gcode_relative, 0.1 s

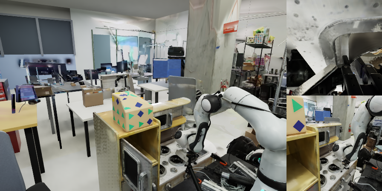R 575 -212 -7, -3 -63 -78, 100 -4 0, 18. Camera -202 808 853, 81 -52 -26, -54 -84 0

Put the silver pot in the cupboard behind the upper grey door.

G91 G1 X0.8 Y0.6 Z0.9 A-0.1 B-0.2 C0.0 S0.0
